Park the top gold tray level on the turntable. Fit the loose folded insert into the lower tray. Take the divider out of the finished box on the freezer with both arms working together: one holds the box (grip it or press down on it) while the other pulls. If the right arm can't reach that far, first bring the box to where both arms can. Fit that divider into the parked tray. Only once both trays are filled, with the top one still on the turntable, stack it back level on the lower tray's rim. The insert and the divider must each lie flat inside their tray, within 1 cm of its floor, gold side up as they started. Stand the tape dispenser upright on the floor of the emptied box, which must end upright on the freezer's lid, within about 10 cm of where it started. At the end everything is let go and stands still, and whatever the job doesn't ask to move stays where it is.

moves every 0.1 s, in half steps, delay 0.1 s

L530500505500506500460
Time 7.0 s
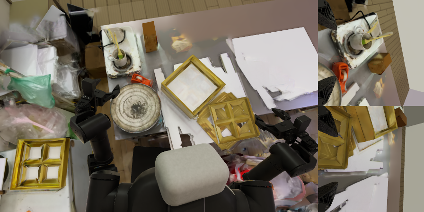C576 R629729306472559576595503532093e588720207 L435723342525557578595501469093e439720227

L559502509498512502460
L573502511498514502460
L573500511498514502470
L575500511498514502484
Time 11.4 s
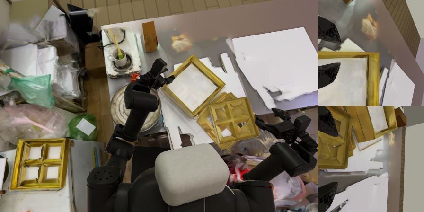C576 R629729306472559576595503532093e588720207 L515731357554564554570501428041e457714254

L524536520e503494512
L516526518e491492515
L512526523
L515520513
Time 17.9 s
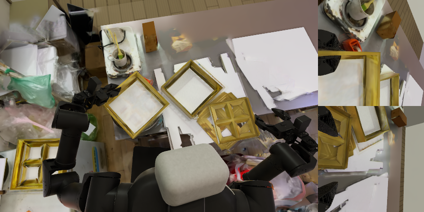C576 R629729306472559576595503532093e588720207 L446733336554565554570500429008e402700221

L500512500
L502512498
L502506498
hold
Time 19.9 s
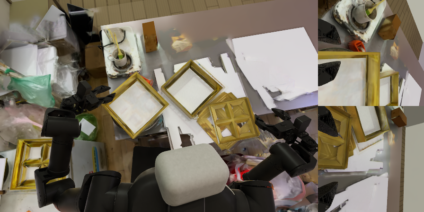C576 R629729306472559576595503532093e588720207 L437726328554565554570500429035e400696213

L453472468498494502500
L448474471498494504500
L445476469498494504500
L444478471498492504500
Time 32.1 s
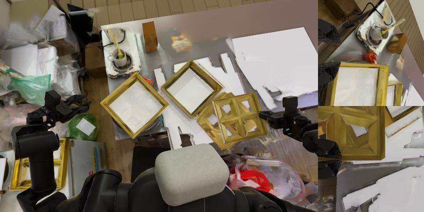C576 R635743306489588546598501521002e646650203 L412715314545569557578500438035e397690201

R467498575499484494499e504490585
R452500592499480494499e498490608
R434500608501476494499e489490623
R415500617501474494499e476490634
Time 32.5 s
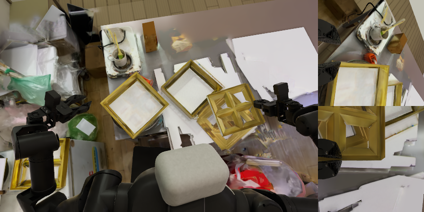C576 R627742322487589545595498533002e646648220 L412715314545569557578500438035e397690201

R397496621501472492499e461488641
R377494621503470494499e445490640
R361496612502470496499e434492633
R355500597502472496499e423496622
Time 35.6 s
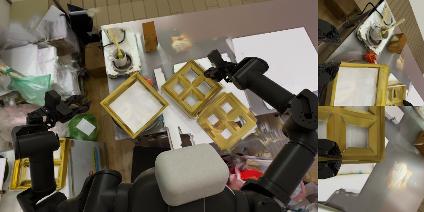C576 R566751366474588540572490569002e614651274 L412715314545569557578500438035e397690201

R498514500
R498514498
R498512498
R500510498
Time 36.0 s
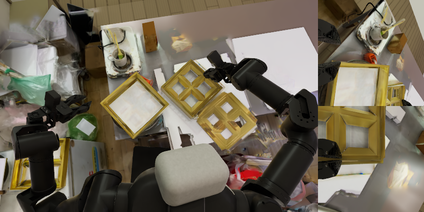C576 R566753366474588540572490569002e614653274 L412715314545569557578500438035e397690201

R500510500
R500512500
R498514498
R498512498
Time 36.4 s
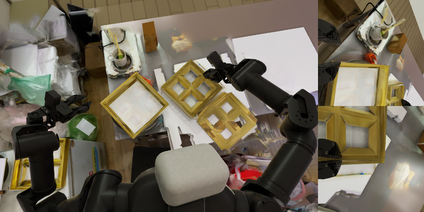C576 R566754366474588540572490569002e613653274 L412715314545569557578500438035e397690201

R498512500
R500512500
R500512498
R498508498
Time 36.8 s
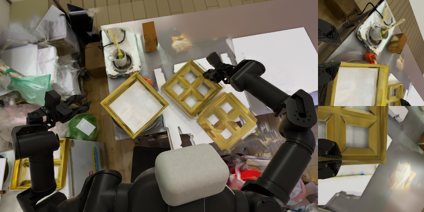C576 R566756366474588540572490569002e613654274 L412715314545569557578500438035e397690201

R498504498
hold
hold
hold
R498502500500500500514
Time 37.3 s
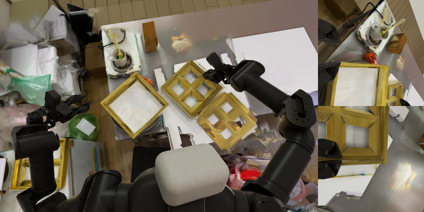C576 R566757366474588540572490569002e613655274 L412715314545569557578500438035e397690201

R498502500500500500510
R498502500500500500508
hold
hold
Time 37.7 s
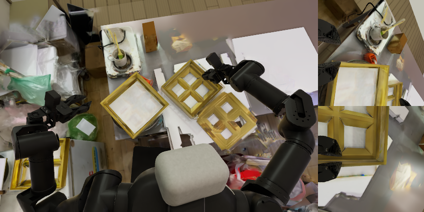C576 R566757366474588540571490569010e613655274 L412715314545569557578500438035e397690201

hold
hold
R504488498500502500530
R508476497498500500530
R510466499498500502523
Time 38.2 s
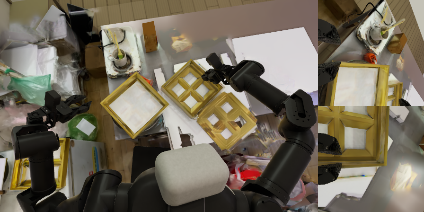C576 R566756365474588540572490569025e613654274 L412715314545569557578500438035e397690201

R506462503500500502508
R502472500
R506474499498500504500
R513476493495500506500
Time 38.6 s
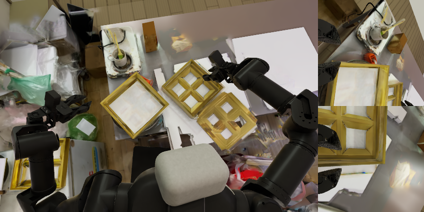C576 R568751364473588539572491569040e615651273 L412715314545569557578500438035e397690201

R521472494497500506500
R519472492497500506500
R521474492495500506500
R519476492495500506500
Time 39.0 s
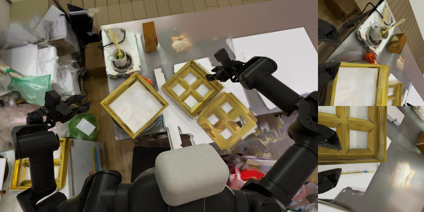C576 R571747362470588536572497569040e618649271 L412715314545569557578500438035e397690201

R521474494495500506500
R517480493
R510486501
R502494500
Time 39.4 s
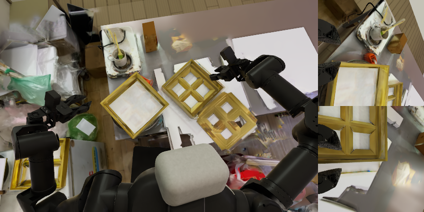C576 R574744361467588534572501569040e620647269 L412715314545569557578500438035e397690201

R500496500
R500496500
R500496500
R500496500
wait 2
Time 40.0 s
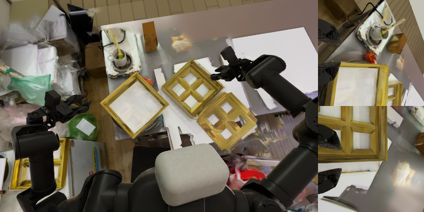C576 R575744361467588533572501569040e620647269 L412715314545569557578500438035e397690201

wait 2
R494496501502496500500e498500502
R477486506505488494500e496498504
R455470512511480489500e489496509
R424450519519470486500e485492513
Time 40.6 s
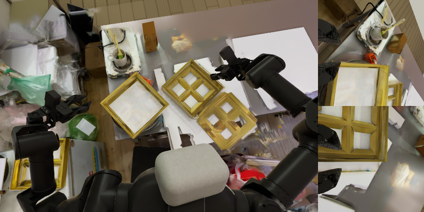C576 R574743361468589534570498571040e620647269 L412715314545569557578500438035e397690201

R409434526528462482500e483490514
R396410537534456479500e480488516
R384386540542456478500e476488518
R372362541550456480500e476486516
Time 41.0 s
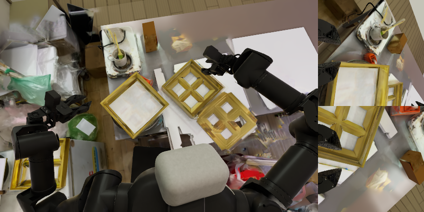C576 R556728368472585544544471585040e616645272 L412715314545569557578500438035e397690201

R368340540554458481500e476484516
R369324532558462483500e474486518
R368312518559466487500e474486516
R379312503557472493500e479488512
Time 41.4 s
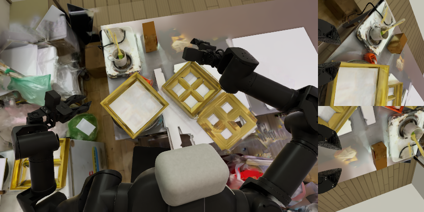C576 R532695376468568566515434574040e612642275 L412715314545569557578500438035e397690201

R392322490553476497500e479488510
R413344482544482498500e483490509
R436380480534488501500e487492507
R459428484520492502500e492496503
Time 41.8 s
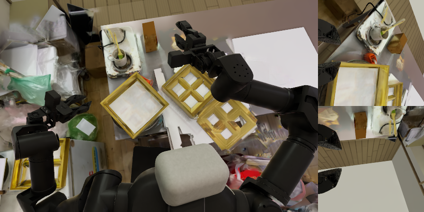C576 R513661375459543581503412548040e608640277 L412715314545569557578500438035e397690201

R485472493508496501500e498500502
R496494498
hold
hold
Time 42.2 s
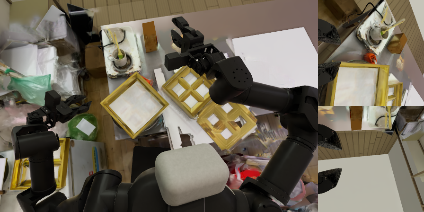C576 R510655373457538582502410543040e608639278 L412715314545569557578500438035e397690200

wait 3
L497508494e503500492
L488524479496494498500e508502475
L474546455490486495500e516500451
L460566428487478493500e525494428
L447578401482472494500e535484407
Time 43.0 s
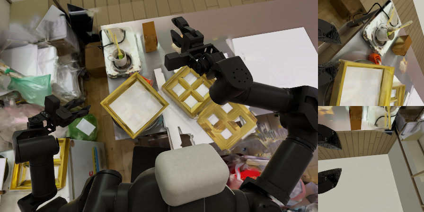C576 R510655373457538582502410543040e608640278 L409721308544570557582496443035e399690194

L433582375478466496500e542470393
L421576352476464500500e546454386
L411566333474460504500e553436384
L406548321473458510500e556420391
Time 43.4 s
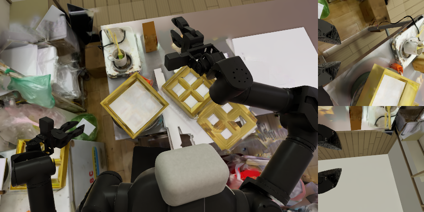C576 R510655373457538582502410543040e608640278 L396737283532577555593487465035e408683173

L404528315473460514500e557406401
L410506317472464516500e556400417
L417488332474468518500e552402434
L430476359478474518500e547412452
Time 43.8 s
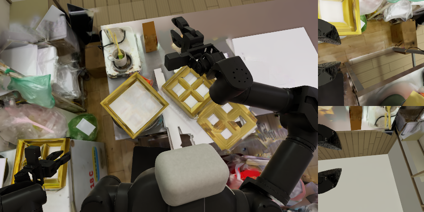C576 R510655373457538582502410543040e608640278 L378742247511588545599491493035e418667155

L449474395484482517500e537432469
L470480437491490511500e524458482
L488490475496496504500e509482495
L498496498
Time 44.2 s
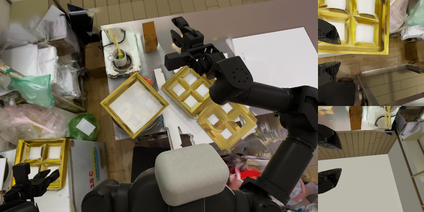C576 R510655373457538582502410543040e608640278 L369738229498593537600500505035e425655149

hold
hold
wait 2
L497528508500502500500
L497556516
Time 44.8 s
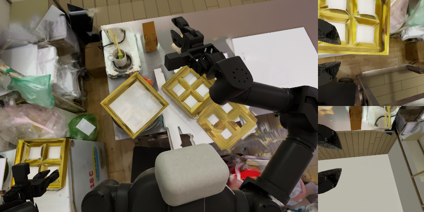C576 R510655373457538582502410543040e608640278 L368738229498593537600501505035e424655149

L503556514
L503552514500502498500
L499550514
L503540512
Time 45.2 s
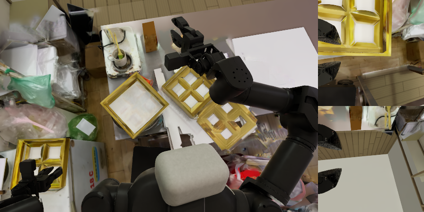C576 R510655373457538582502410543040e608640278 L368748232498593537600501504035e422659151

L503532510
L501530512e487506509
L503530512e487504509
L502520504
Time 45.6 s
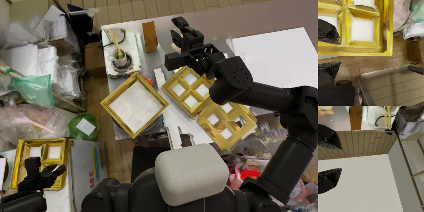C576 R510655373457538582502410543040e608640278 L368754235498593537600501504035e419662153

L502516502
L501516506
L501516506
L500516504
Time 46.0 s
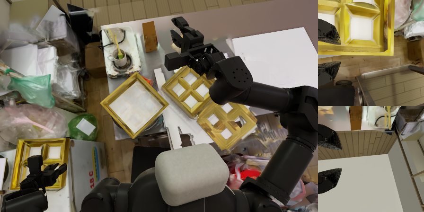C576 R510655373457538582502410543040e608640278 L368757235498593537600500504035e418663154

L500516504
L501516506
L501514506
L500508502500502500465
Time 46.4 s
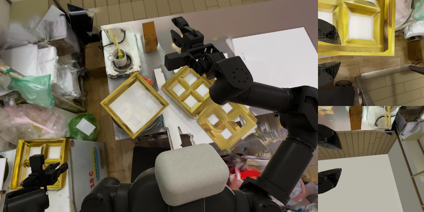C576 R510655373457538582502410543040e608640278 L368760236498593537600500504035e417664155

L500504500500502500465
L500502498500500500475
L502502498500500498493
L502502498500500500493
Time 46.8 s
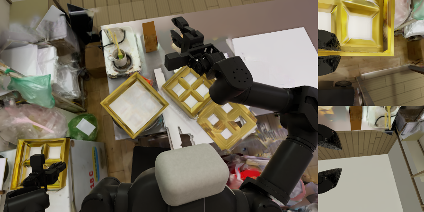C576 R510655373457538582502410543040e608640278 L368760237498593537600501503008e417664155

L500502498500500500493
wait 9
L510486499
L518470500
L535458515
L545456530
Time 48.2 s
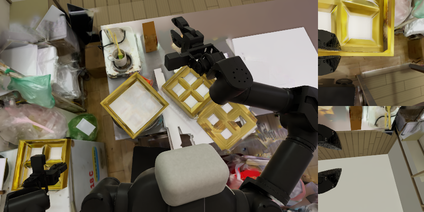C576 R510655373457538582502410543040e608640278 L371758236499593536600499504008e418664154

L557452539
L556446543
L550428543
L545412538
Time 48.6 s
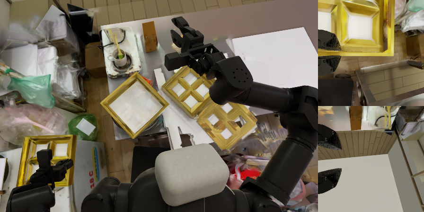C576 R510655373457538582502410543040e608640278 L383749242500593536600499504008e420665154

L533402533
L529400533e474506518
L510434525503500506493e477496514
L491470513503502506493
